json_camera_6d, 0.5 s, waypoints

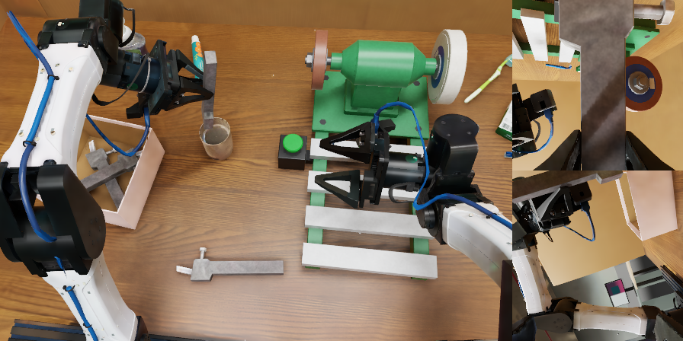R 107 -11 691, -98 -10 16, 5 68 73, 75. L -87 -141 741, 83 9 55, -17 -90 40, 25. Camera 846, -6 -42 -91
{"right": {"position": [0.107, -0.011, 0.691], "rotation": [0.183, -0.725, 0.664, 0.050, 0.681, 0.731], "gripper": 0.075}, "left": {"position": [-0.087, -0.141, 0.741], "rotation": [-0.534, 0.426, 0.731, -0.173, -0.901, 0.398], "gripper": 0.025}}

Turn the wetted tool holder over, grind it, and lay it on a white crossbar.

{"right": {"position": [0.103, -0.007, 0.693], "rotation": [0.159, -0.706, 0.690, 0.049, 0.704, 0.709], "gripper": 0.074}, "left": {"position": [-0.088, -0.148, 0.721], "rotation": [-0.482, 0.398, 0.781, -0.178, -0.917, 0.358], "gripper": 0.000}}
